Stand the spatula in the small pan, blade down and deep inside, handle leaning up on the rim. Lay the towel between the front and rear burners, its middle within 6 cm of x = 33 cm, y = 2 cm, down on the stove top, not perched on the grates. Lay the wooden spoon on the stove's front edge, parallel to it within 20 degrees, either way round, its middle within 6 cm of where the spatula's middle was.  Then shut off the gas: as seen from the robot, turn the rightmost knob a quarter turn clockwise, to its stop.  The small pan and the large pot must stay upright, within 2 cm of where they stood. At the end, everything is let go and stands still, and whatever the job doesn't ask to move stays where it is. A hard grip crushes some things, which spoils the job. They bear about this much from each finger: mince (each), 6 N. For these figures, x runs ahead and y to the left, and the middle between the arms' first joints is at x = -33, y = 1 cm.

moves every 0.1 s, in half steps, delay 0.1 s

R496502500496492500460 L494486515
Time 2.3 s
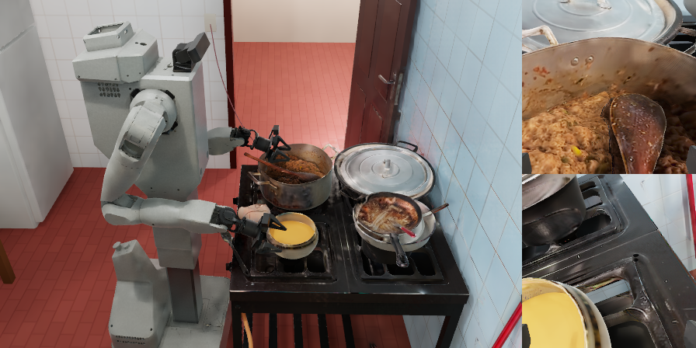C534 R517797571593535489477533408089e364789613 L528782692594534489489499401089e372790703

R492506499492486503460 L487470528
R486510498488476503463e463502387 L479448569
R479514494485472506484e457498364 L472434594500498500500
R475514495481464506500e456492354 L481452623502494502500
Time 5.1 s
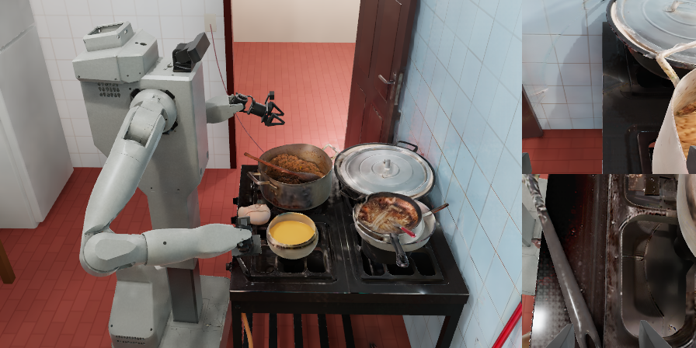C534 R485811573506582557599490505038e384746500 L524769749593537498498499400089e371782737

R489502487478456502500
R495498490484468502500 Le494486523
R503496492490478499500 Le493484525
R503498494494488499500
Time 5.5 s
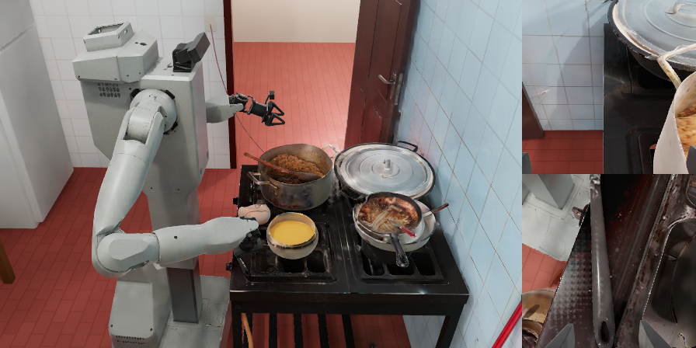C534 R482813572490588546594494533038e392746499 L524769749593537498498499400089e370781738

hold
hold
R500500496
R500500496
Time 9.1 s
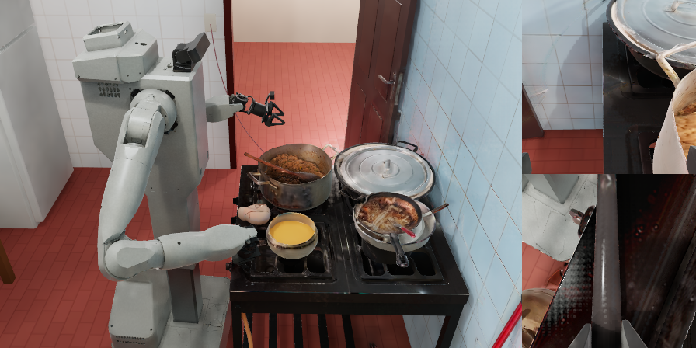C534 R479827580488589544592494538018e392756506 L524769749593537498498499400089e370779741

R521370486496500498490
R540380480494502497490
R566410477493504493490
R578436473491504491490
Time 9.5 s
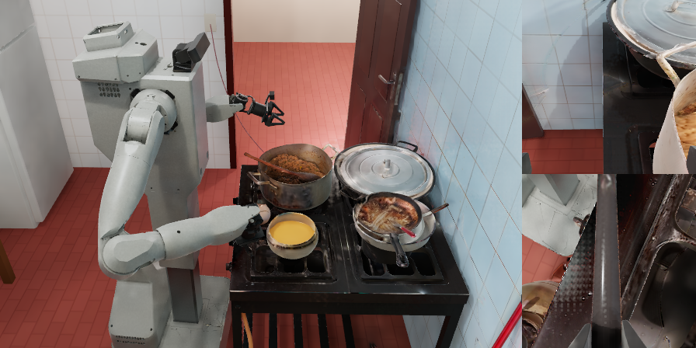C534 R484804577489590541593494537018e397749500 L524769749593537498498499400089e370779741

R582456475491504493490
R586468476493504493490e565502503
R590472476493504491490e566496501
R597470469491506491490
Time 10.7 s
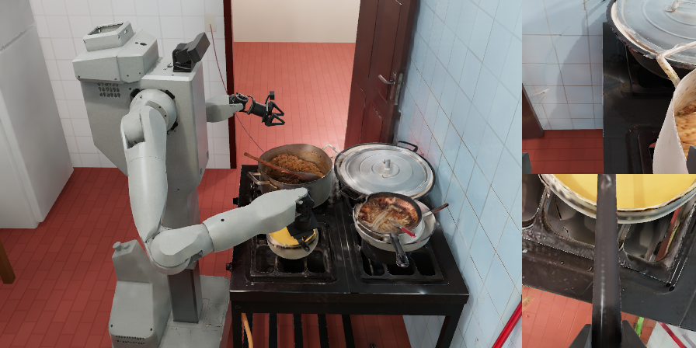C534 R535789561509598519594485530018e431750505 L524769749593537498498499400089e370779741

R500556574476494481490
R481552562487494493490
R495528529493500495490
R502518514496502496490
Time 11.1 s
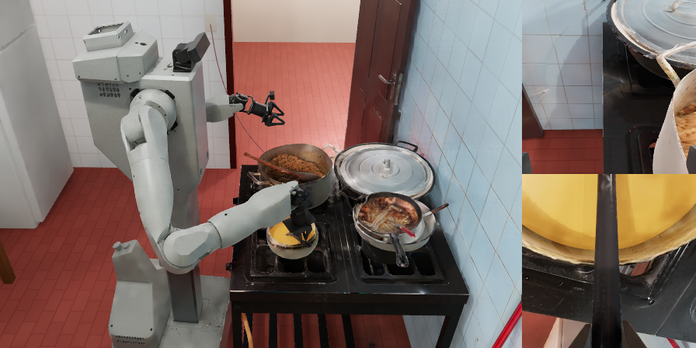C534 R535801574520598503591480537018e436754510 L524769749593537498498499400089e370779741

R501508506
Re504492496
Re503492494
R502498496
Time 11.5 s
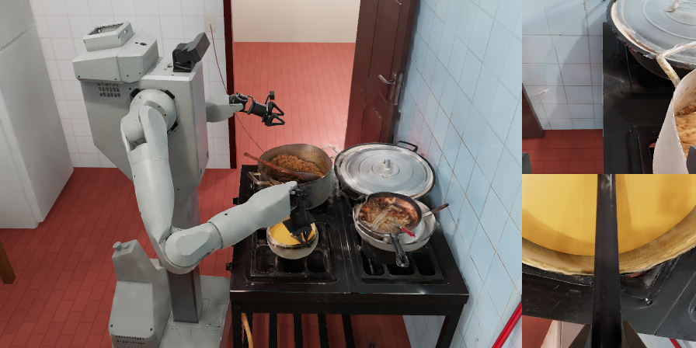C534 R535802576521598502591480536018e436755511 L524769749593537498498499400089e370779741

R503498492
R503496494
hold
hold
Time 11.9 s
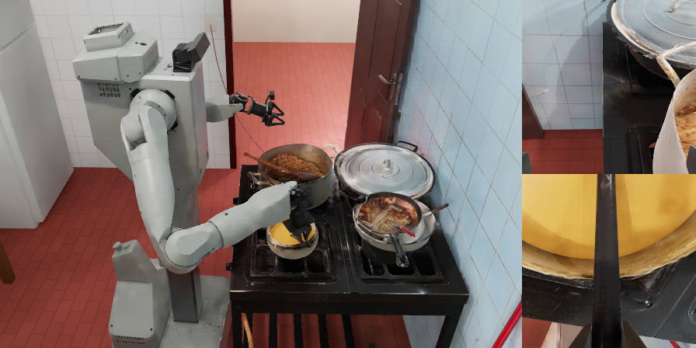C534 R535802576521598502591480536018e436754511 L524769749593537498498499400089e370779741

hold
hold
R500500500500500500540
R500500500500500500540
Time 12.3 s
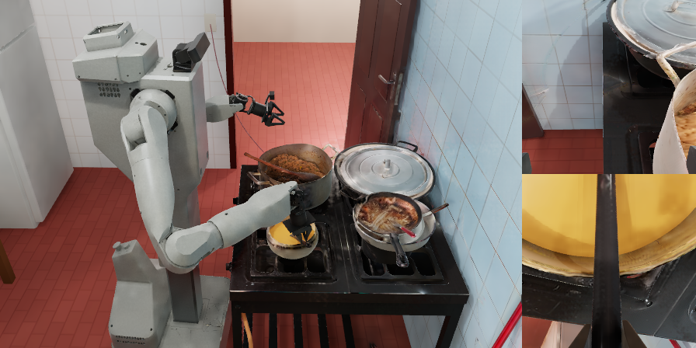C534 R535802575521598502591480536021e436754511 L524769749593537498498499400089e370779741

R500500500500500500540
R498502500500500500540
R498502500500500500532
R500502500500500500519
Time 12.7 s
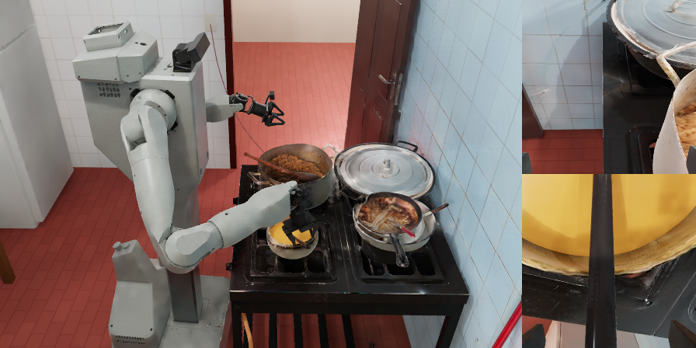C534 R536802575521598502591479536072e436754511 L524769749593537498498499400089e370779741

R500502500500500500506
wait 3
R496480498
R490460499500498500500
R466436520500488502500
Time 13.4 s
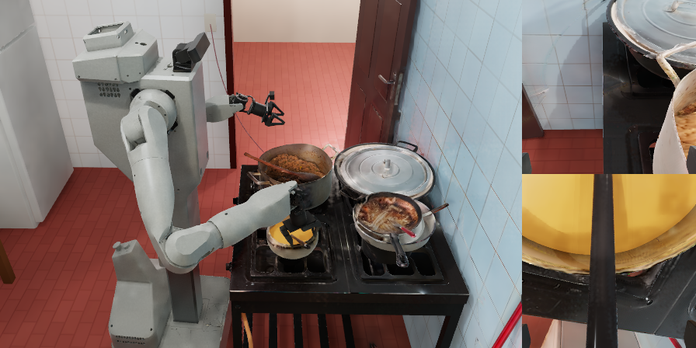C534 R535801575521598502591480536089e436753510 L524769749593537498498499400089e370779741

R446418544504478502500
R424446579509464505500e500472480
R414480596511454505500e501484490
R409500603511452505500
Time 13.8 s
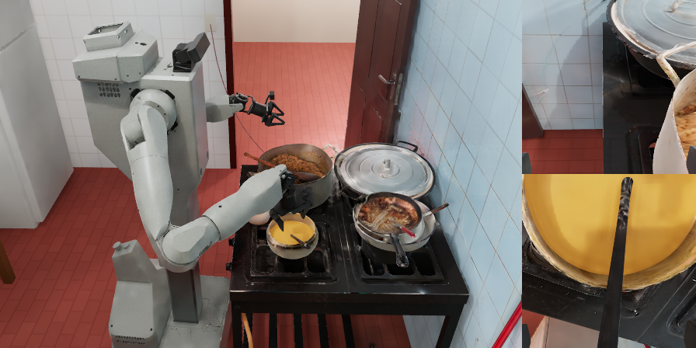C534 R523789586518598510583480552089e436749507 L524769749593537498498499400089e370779741

R407506605511454507500
R403514607511456507500
R404516613511456507500
R403520609511458507500e517526528
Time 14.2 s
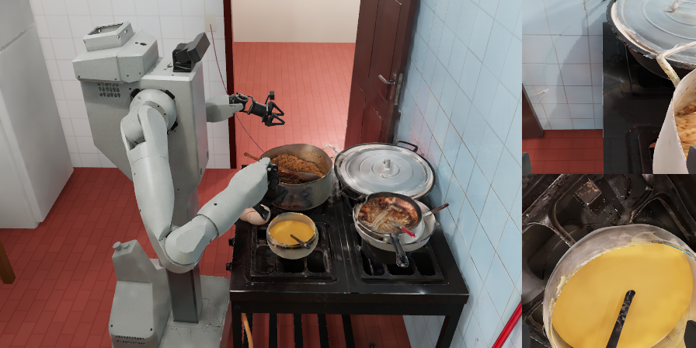C534 R508790604511598519567479571089e436751508 L524769749593537498498499400089e370779741

R405522607511460507500e522528532
R411522602510462503500
R417520604510464501500
R422520593510468503500
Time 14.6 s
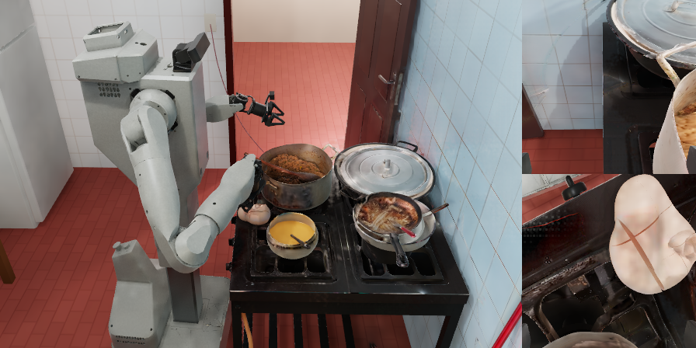C534 R486796627498596528543476587089e439758515 L524769749593537498498499400089e370779741

R424522581509472505500
R454512553504482504500e521514526
R474506535504488502500e524500514
R497498512
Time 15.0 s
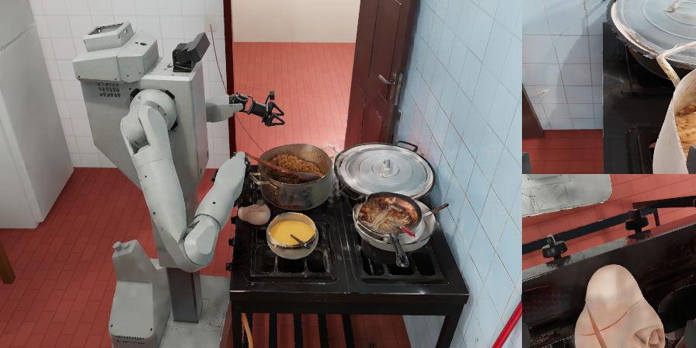C534 R472801641490594531528473592089e441765523 L524769749593537498498499400089e370779741

R506494503
hold
hold
R503518506496498500500
R501536512492496501500
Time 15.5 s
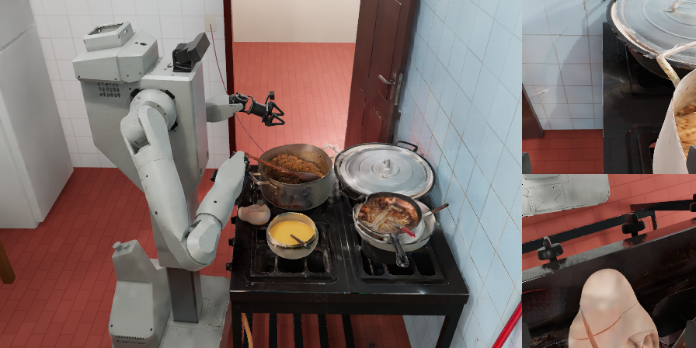C534 R472801642490594532527472592089e443765524 L524769749593537498498499400089e370779741

R501572526484490504500
R500598538482486504500
R512592537486490504500e538520554
R519572526490494503500e534508538
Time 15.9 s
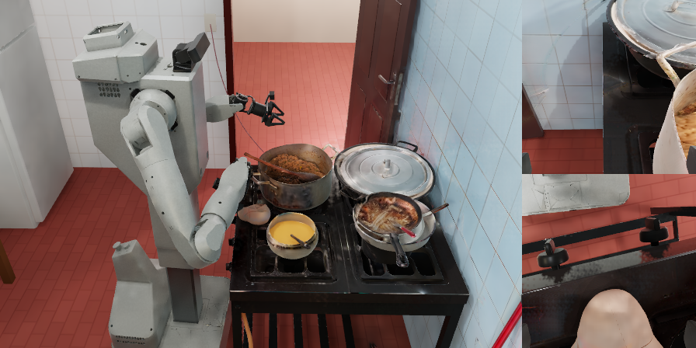C534 R472814645487597522522481596089e445769530 L524769749593537498498499400089e370779741

R537550510
R543538505
R528532503
R520526502
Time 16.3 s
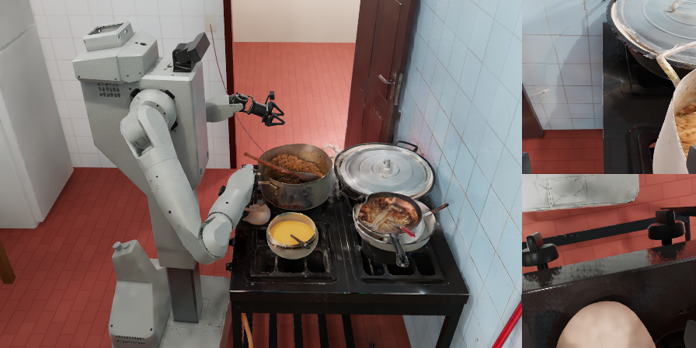C534 R477827648485597517520486597089e450770535 L524769749593537498498499400089e370779741

R510512503
R502502504e508494501
R500500504
R502498504
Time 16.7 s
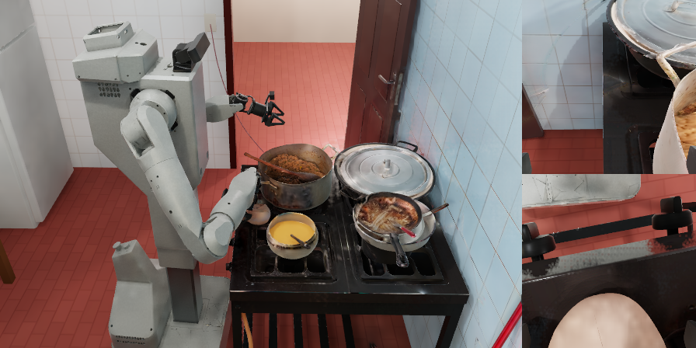C534 R479830647485597517520486597089e451770536 L524769749593537498498499400089e370779741

hold
R500498504
hold
hold
hold
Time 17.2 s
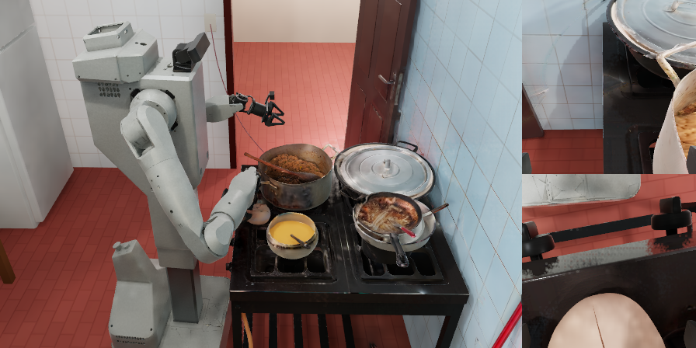C534 R479830648485597517520486597089e451770536 L524769749593537498498499400089e370779741

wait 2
R500500500500500500460
R500500500500500500460
R500500500500500500461
R500500500500500500481
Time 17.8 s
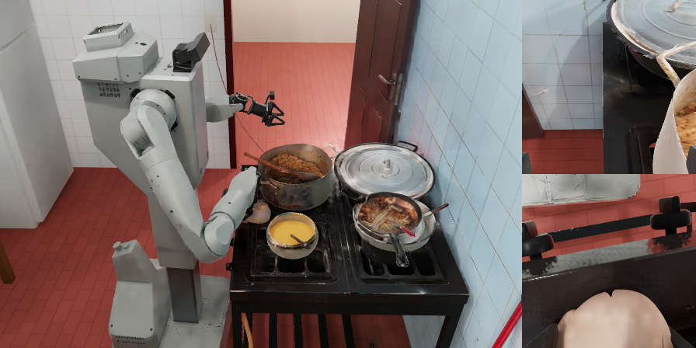C534 R479830648485597517519486597053e451770536 L524769749593537498498499400089e370779741

R498500500500500500486
R500500498500500500492
R500500500500500500492
R500502498500500500492
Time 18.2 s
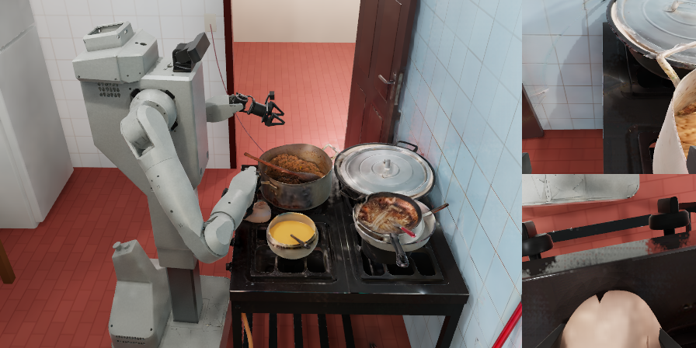C534 R479829648485597517519486597046e451770536 L524769749593537498498499400089e370779741

hold
hold
hold
hold
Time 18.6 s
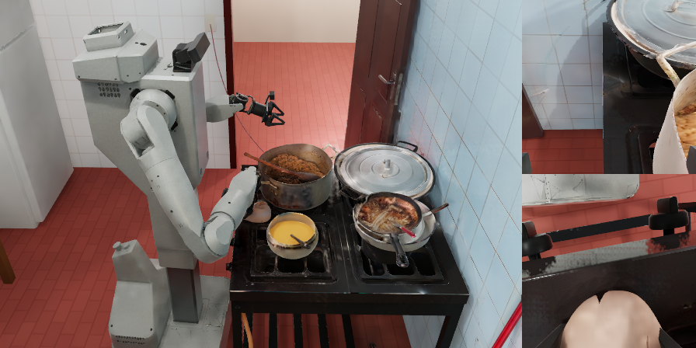C534 R479829648485597517519486597046e451770536 L524769749593537498498499400089e370779741

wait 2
R491484489
R480470480
R465442458
R457420440
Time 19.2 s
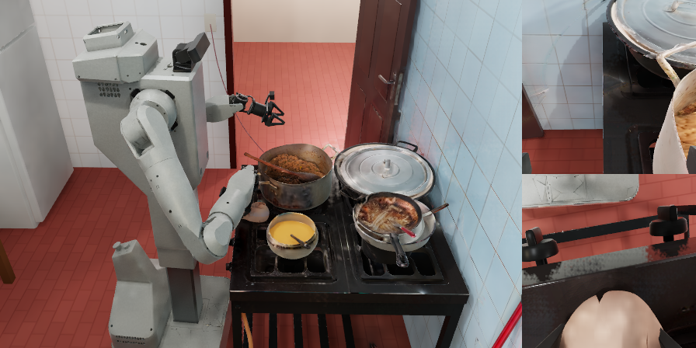C534 R476826646485597518519485597046e450768533 L524769749593537498498499400089e370779741

R475392434
R495378436e513430434
R532376446500508498490e530420444
R559376449502514498490
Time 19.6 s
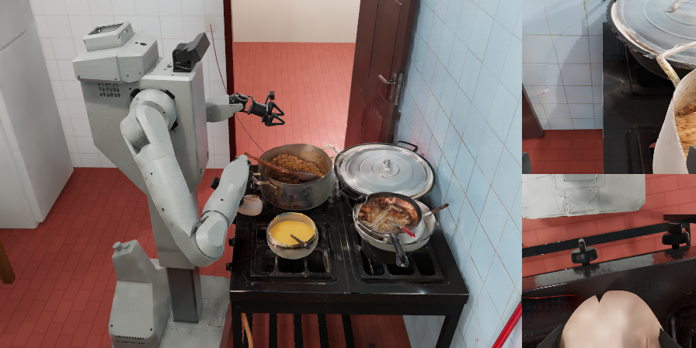C534 R471805635483597518520485597045e449759522 L524769749593537498498499400089e370779741

R598406459502530500490
R617438467502542504490
R632470477505550506490e527464493
R635484487507554507490e530472503
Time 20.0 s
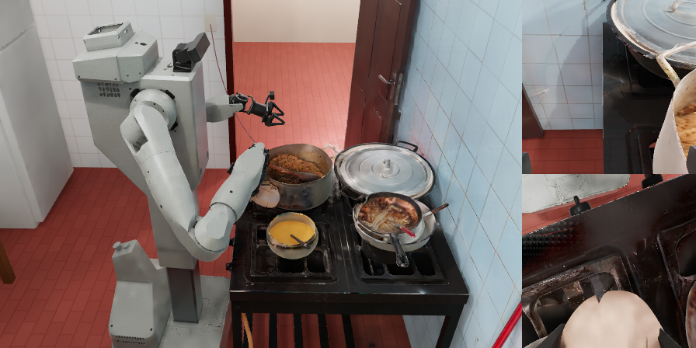C534 R490787629487596525542483589045e455748517 L524769749593537498498499400089e370779741

R644486490507556505490
R645488498507558505490
R638492511511560505490
R635494517511560505490
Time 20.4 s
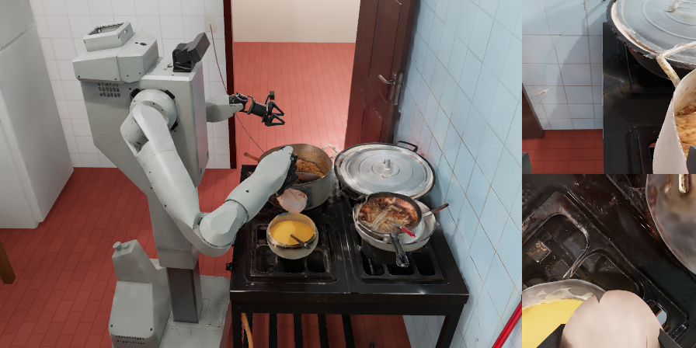C534 R519785626495594534576482563045e461746520 L524769749593537498498499400089e370779741

R631498522511564505490
R628500528513566505490
R623502535513564505490
R617508537513564505490
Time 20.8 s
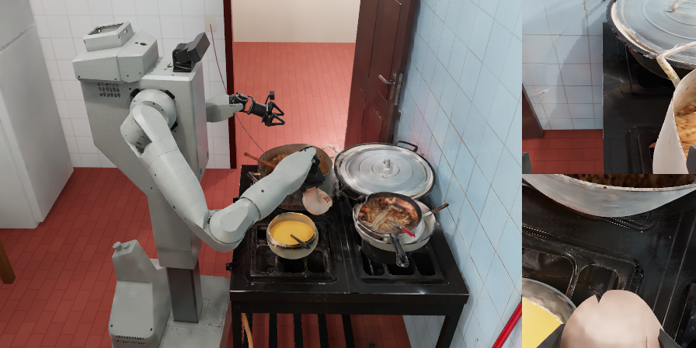C534 R547784629511591540596480519045e467751530 L524769749593537498498499400089e370779741

R607528539512558503490
R595546538512552503490
R554582532511528505490e493562579
R521606526509508505490e477562561
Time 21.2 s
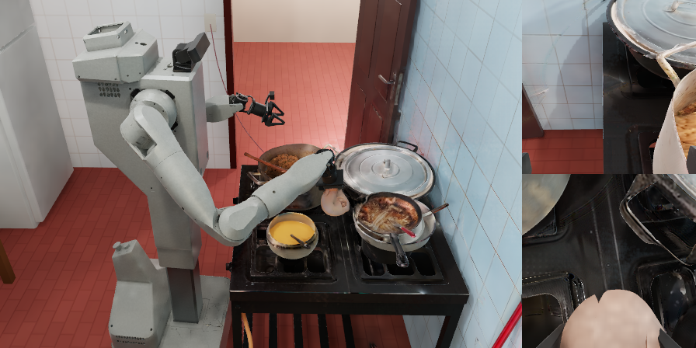C534 R570789634528588539595480478045e472759544 L524769749593537498498499400089e370779741

R506612515507496505490
R509602507504490504490
R520586502502486502490
R532566500500484498490
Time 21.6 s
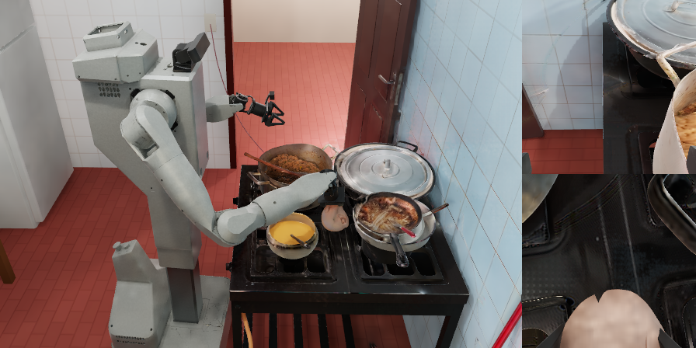C534 R572811636523587544597484481045e469767554 L524769749593537498498499400089e370779741

R525552509500488498490
R516542516500492500490
R504536518
R500530514
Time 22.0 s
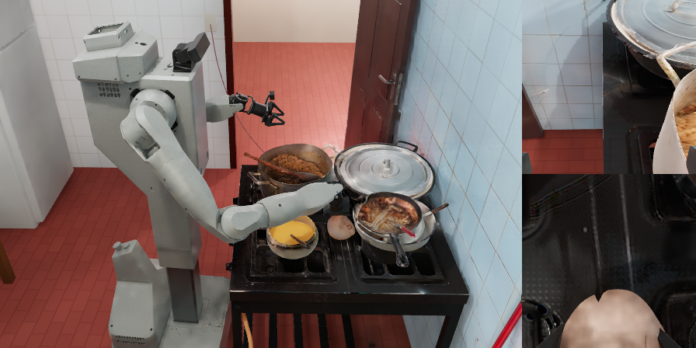C534 R576822637521587545598483487045e471767558 L524769749593537498498499400089e370779741

R499518506
R500508500
R500508498
R500508498
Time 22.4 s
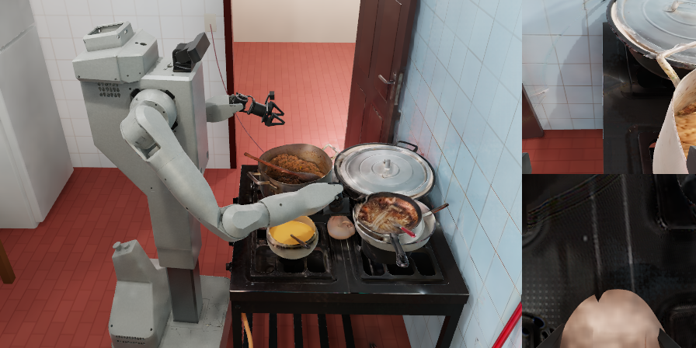C534 R577823638521586546598483488045e471768560 L524769749593537498498499400089e370779741

R500508498
R500508498
R498508498
R500506496
R498506498
R498506498
R498504498
R498504498
R498504500
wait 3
R498502500500500500537
R498502500500500500537
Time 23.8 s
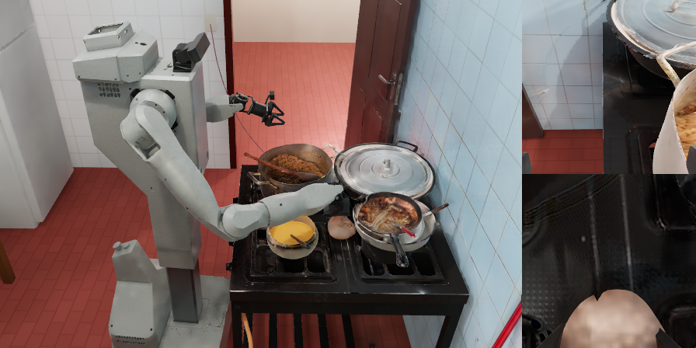C534 R577824638521586546598482488050e471768561 L524769749593537498498499400089e370779741

R498498500502500500525
R504486504502500498506
R506486503
R506486503
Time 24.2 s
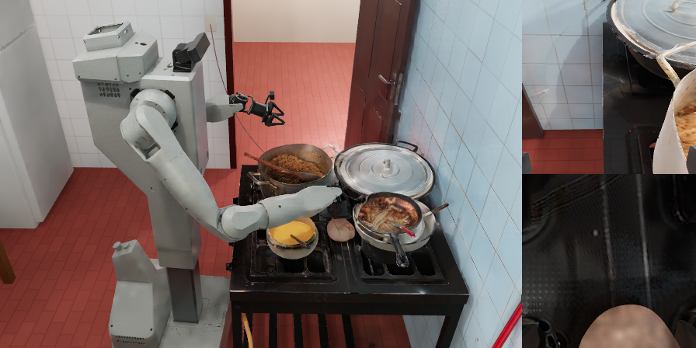C534 R575827638520587545598483488079e470769561 L524769749593537498498499400089e370779741

R504490502
R499476488
R491460477
R483420458
